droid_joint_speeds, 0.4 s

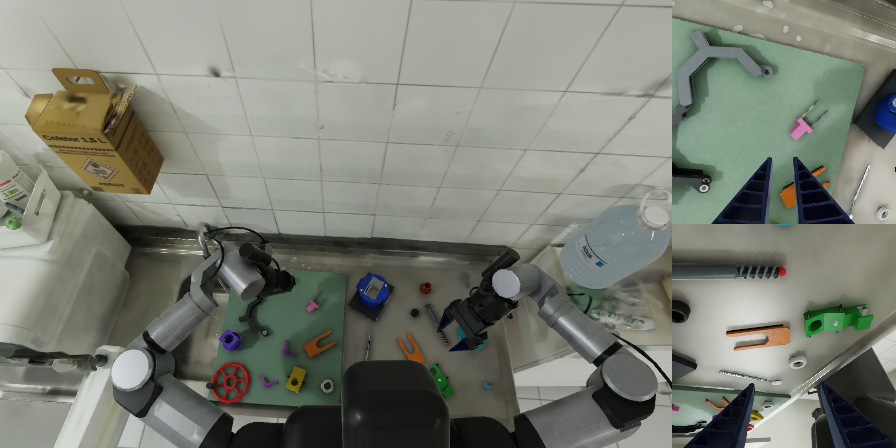R joints -77 -94 73 -105 -131 79 0, 260 -248 122, -26 39 -89, -91 -41 9, 57. L joints -73 80 -50 -106 98 78 35, 406 202 149, 20 -25 -95, 11 -95 28, 20. Camera 58 50 1170, 48 0 -88, -2 -100 -1

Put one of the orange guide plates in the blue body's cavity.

[-0.07, 0.08, -0.01, -0.16, 0.05, -0.08, 0.24, 0.45, 0.00, 0.00, 0.00, 0.00, 0.00, 0.00, 0.00, 0.81]
